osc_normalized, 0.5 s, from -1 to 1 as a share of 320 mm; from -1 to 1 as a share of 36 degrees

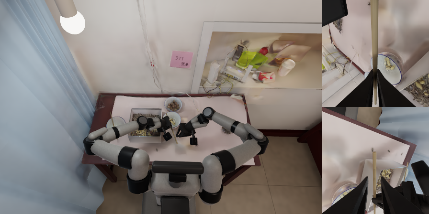R 317 -40 206, -18 58 -80, -24 76 60, 21. L 396 12 180, 27 -56 -78, -24 75 -62, 6. Camera -195 47 1300, 55 2 -83, 3 -100 -1

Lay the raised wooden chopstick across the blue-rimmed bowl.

[-0.003, 0.003, 0.001, -0.002, -0.005, 0.001, 0.50, 0.000, 0.000, 0.000, 0.000, 0.000, 0.000, 0.94]
